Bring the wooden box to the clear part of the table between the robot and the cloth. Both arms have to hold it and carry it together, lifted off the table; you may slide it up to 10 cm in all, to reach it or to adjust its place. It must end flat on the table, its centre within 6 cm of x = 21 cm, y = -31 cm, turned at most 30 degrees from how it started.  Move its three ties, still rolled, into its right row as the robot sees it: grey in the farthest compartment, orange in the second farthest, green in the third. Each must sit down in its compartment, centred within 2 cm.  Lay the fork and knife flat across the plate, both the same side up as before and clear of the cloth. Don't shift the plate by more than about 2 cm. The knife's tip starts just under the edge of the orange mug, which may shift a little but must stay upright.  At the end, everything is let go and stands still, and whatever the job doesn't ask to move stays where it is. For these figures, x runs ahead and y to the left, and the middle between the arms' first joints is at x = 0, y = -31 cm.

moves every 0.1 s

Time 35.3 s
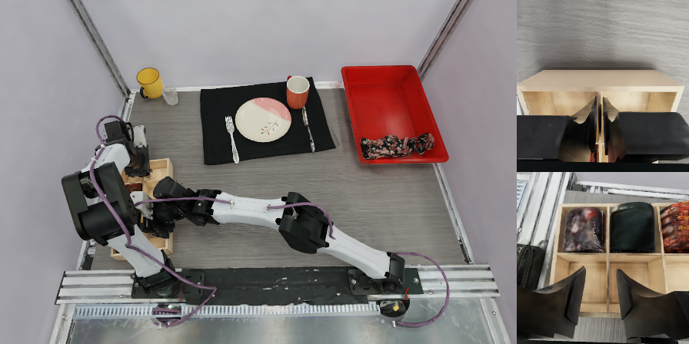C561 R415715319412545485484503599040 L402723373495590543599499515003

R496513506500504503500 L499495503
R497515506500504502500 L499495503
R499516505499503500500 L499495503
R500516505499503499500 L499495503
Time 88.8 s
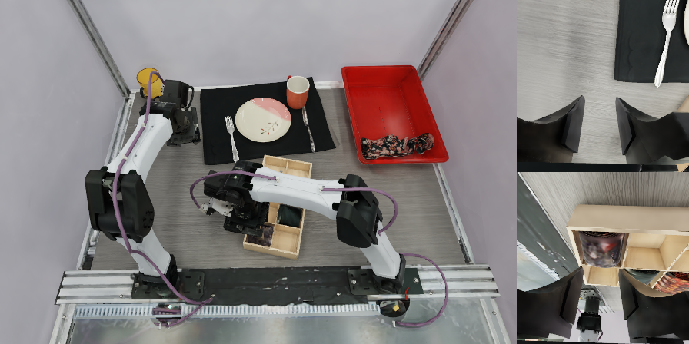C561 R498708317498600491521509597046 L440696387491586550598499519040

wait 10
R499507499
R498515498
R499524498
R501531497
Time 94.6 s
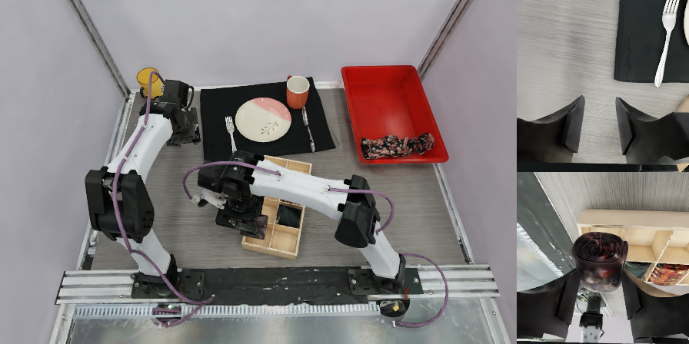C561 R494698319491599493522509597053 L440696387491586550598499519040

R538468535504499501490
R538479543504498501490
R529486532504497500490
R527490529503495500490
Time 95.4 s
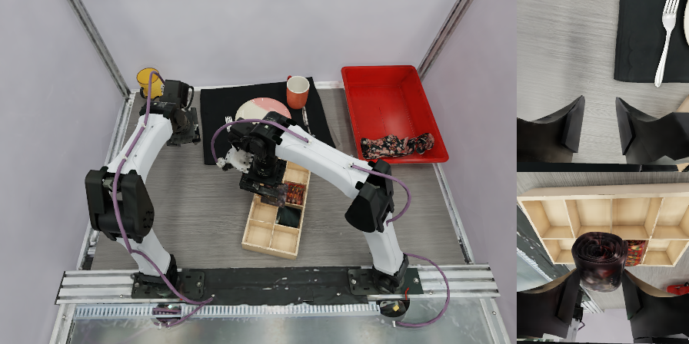C561 R508693341488599496526507596053 L440696387491586550598499519040

R529490532505495500490
R530490535505494500490
R525489528505495500490
R526489532505496500490
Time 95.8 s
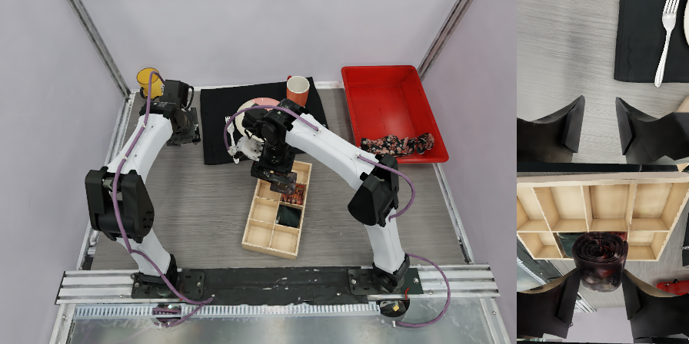C561 R515693350488599497525506597053 L440696387491586550598499519040

R526489535505495500490
R527490539506495500490
R523494531504495499490
R523507529501496496490
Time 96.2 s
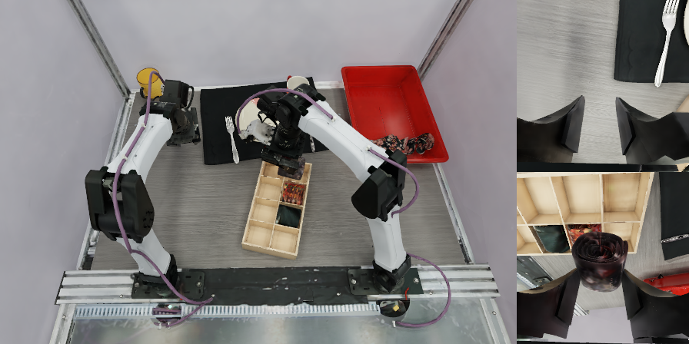C561 R521689360485599502525502597053 L440696387491586550598499519040

R520516525498495494490
R517519523497495493490
R516517519498496494490
R513514511498496495490
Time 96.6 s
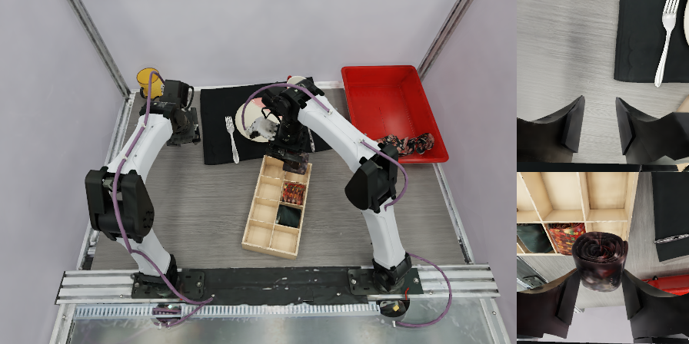C561 R524694366488599499524504597053 L440696387491586550598499519040

R511512505498496495490
R508512503497496495490
R507515501497497495490
R507516501496497494490
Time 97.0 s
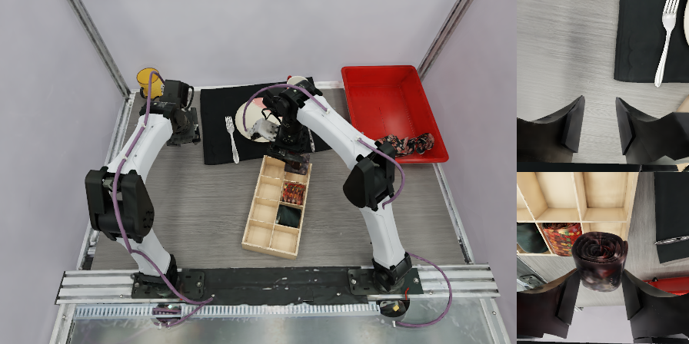C561 R525698368490599496523506597053 L440696387491586550598499519040

R507513501497497495490
R507512501497497495490
R507512501497497495490
R507508501498498496490
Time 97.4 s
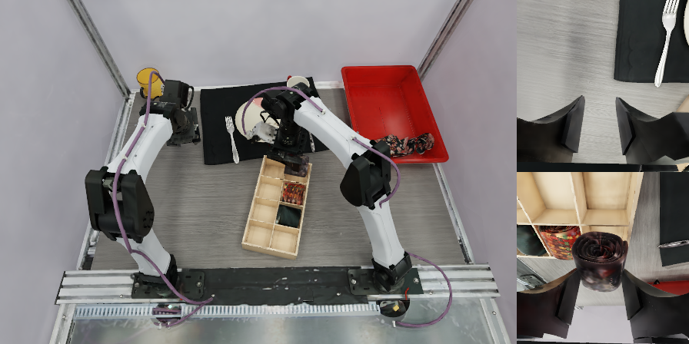C561 R525701368493600493523508597053 L440696387491586550598499519040

R507505501499498497490
R507501501500498497490
R507501501500498497490
R507501501500498497490
R507501501500498497490
R507501501500498497490
R507501501500498497490
R506501501500498498490
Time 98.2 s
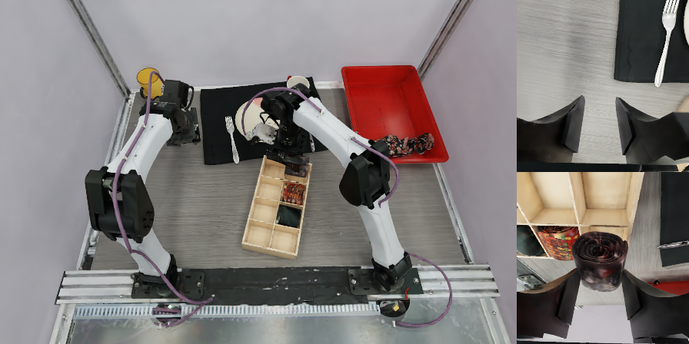C561 R525701368494600493523508597053 L440696387491586550598499519040

R506501500
R504501499
R504501499
R503501498
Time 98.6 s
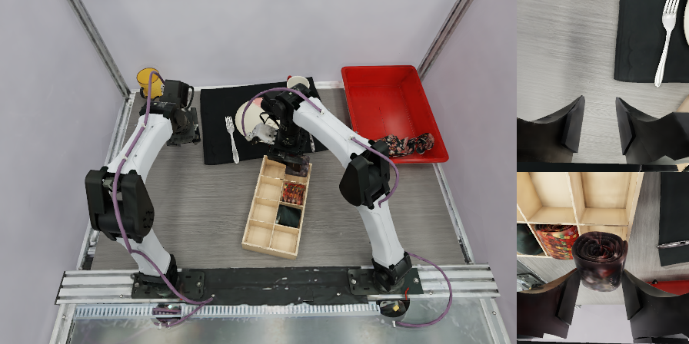C561 R525701368494600494522508597053 L440696387491586550598499519040

R503501499
R503501498
R503501499
R503501499
R503501499
R503501498
R503501499
R503501498
R503501498
R503501498
R503501498
R503501498
R502504499
R502505500499501499490
R501505501
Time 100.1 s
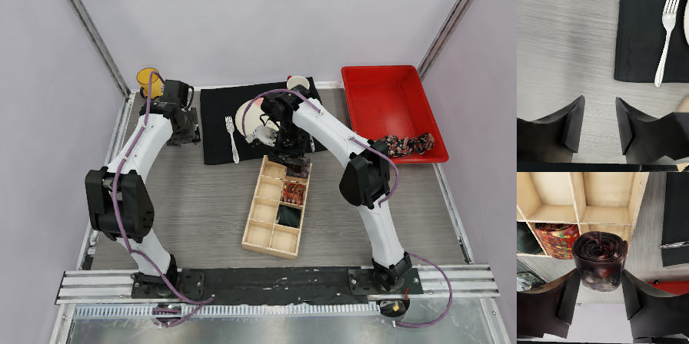C561 R526703367496600492521509597053 L440696387491586550598499519040

R499506502
R499509502
R498509503
R498509503
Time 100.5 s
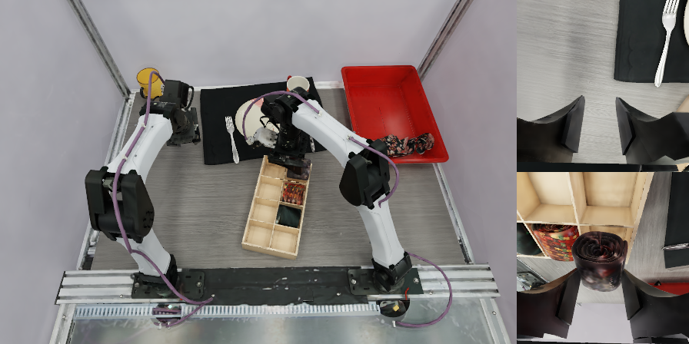C561 R527705367497600491522510597053 L440696387491586550598499519040

R497508504
R498508504
R497507504501501501490
R497507504
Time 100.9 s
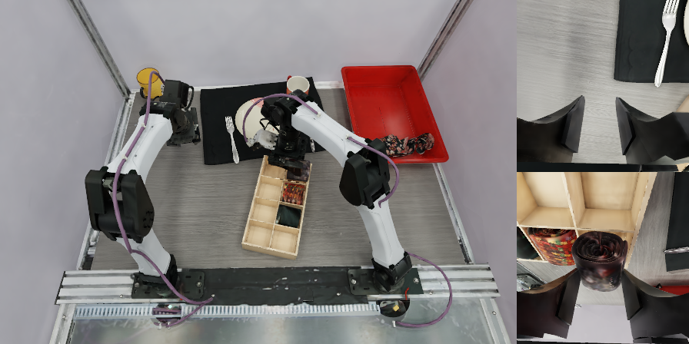C561 R527707367497600491522510597052 L440696387491586550598499519040

R497506504
R497509503
R497510503
R498510502
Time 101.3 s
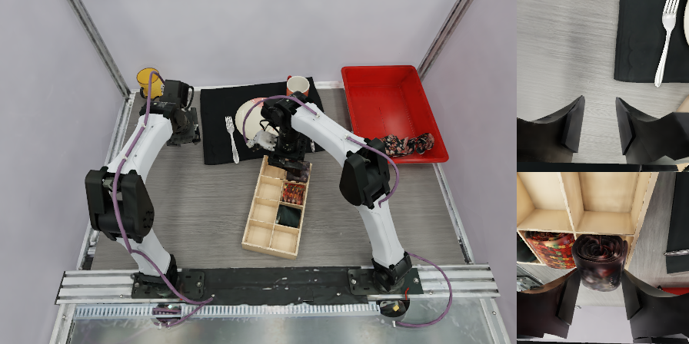C561 R527708367497599490522510597052 L440696387491586550598499519040

R498510503
R497509503
R497507502
R497507502500501501490
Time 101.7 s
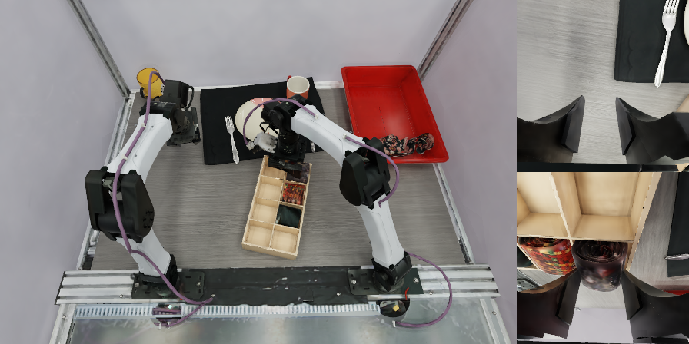C561 R527711367497600491522510597052 L440696387491586550598499519040

R498508502
R498508501
R497508501
R497506501
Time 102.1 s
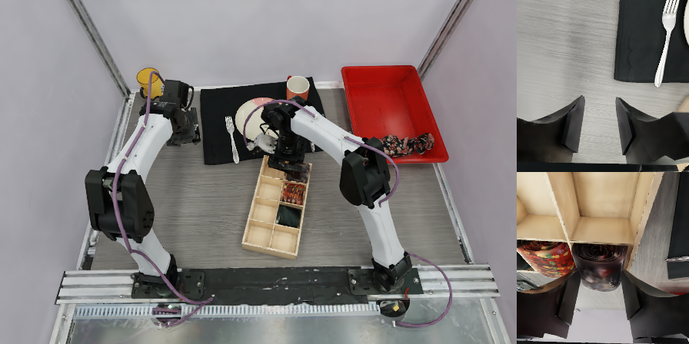C561 R527713368497600491522510597052 L440696387491586550598499519040

R497503501500501500528
R498503501500501500528
R498503501500501500525
R498503501
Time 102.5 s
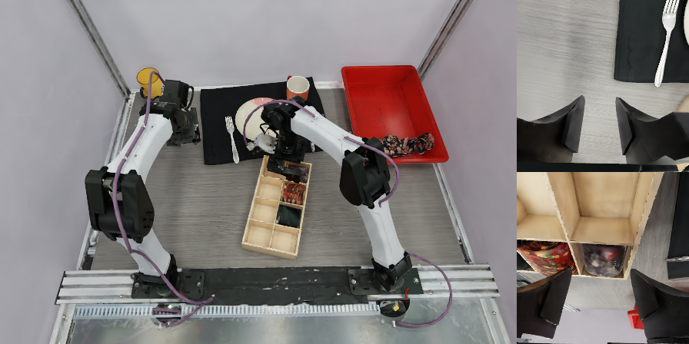C561 R527713368497600491522510597079 L440696387491586550598499519040

R498503501
R498503501
R499503502
R499503502
R499503502
R498503501
R498503501
R498503501
R499503502
R499503502
R498502502
R498501502
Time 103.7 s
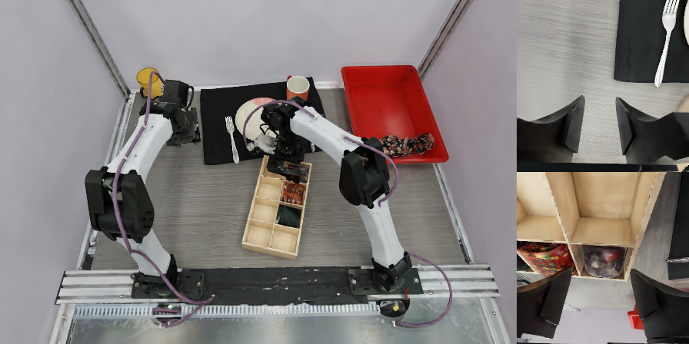C561 R527713367498599490522510597079 L440696387491586550598499519040

R498501502
R498500502
R498500502
R498500502
R498500502
R498500502
R498500502
R498500502
R498500502
R498500502
R498500502
R498500502
R498500502
R499500502
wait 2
R499485501503500503500 L503501503
R499470501506500505500 L506502505501500501500
R499470501506500505500 L506502505
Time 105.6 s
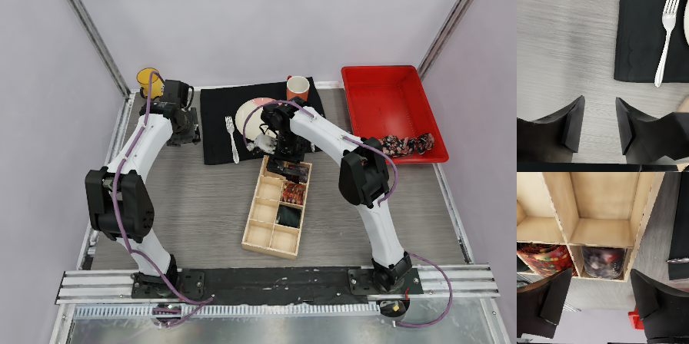C561 R527713368498600490523510597079 L440696387491586550598499519040

R499456504509500507500 L510503509502500501500
R500444506511500509500 L513505512503500501500
R503446512514505510500 L518507517505499501500
R506453515514511511500 L520509520505499501500
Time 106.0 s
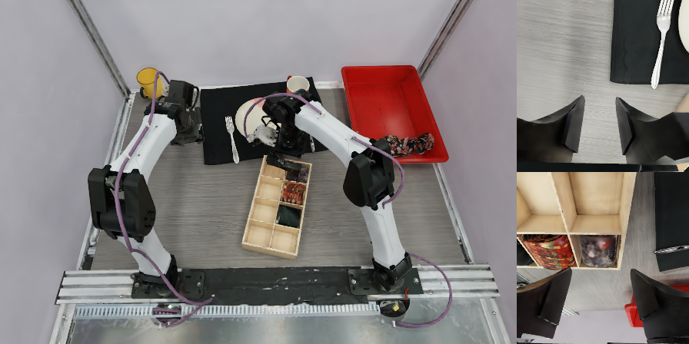C561 R526705370491600498524504597079 L444696389491585551598500518040

R510469521514516511493 L522510522506498501500
R510483527514520512493 L522510523506498501500
R509493530514521512491 L522508524507497501500
R507495532515522512500 L522506525508497501500
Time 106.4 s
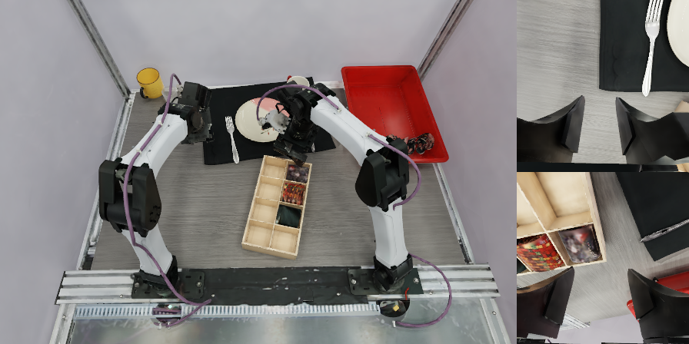C561 R531703378485598510542497591071 L450700393490584554598500518040

R505493535517522513493 L523504526508497501500
R505489537518523514495 L523505526508498501500
R505487539519523514493 L523505526508498501500
R504486540519523514500 L523506525508497501500
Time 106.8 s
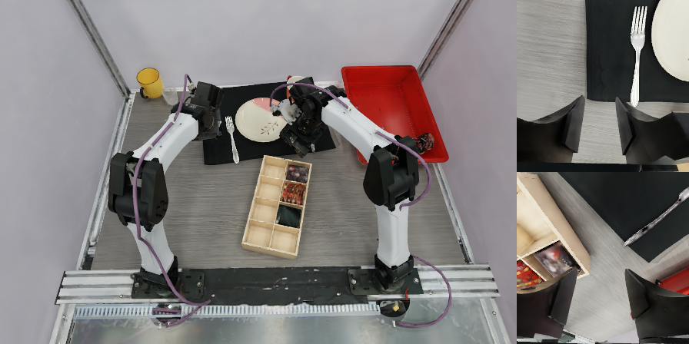C561 R534706387480595524562493578063 L456702398489581558598500518040

R504486541520523514493 L523506524508497501500
R505486541519523513500 L523505525508497501500
R505485541520523513493 L523505524508497501500
R505483542520523514500 L523505525508497501500
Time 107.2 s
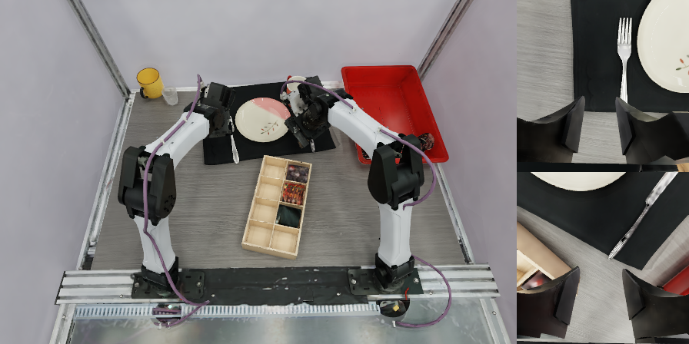C561 R536709397479590539578491562055 L462704403488578561598501519040

R506484542520523514493 L522507524508497501500
R507483542521524513500 L522508523508498501500
R508482544521524513493 L519510521508498501500
R507483543521524513500 L517512519508498500500
